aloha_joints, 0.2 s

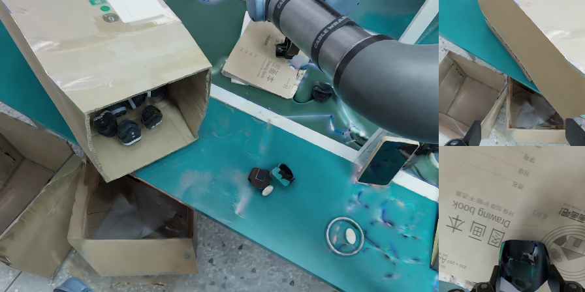R joints -79 -137 -64 -69 90 -72, 786 -279 46, 0 0 -100, 99 -12 0, 52. L joints -45 -52 -110 -86 71 42, 368 361 419, 48 2 -88, 0 -100 -2, 88. Camera 97 -16 756, 47 -5 -88, -6 -100 3
[-0.783, -0.913, -1.923, -1.502, 1.241, 0.728, 1.00, -1.374, -2.386, -1.125, -1.203, 1.573, -1.260, 0.60]

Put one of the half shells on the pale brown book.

[-0.783, -0.913, -1.923, -1.502, 1.241, 0.728, 1.00, -1.377, -2.392, -1.118, -1.204, 1.573, -1.262, 0.14]
